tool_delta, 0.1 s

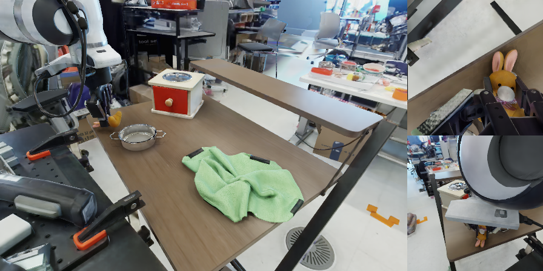R -270 324 584, 1 100 1, -9 -1 100, 31. Camera 355, 2 53 85, 100 -4 0

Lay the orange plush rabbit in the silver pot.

R480485460498490481469
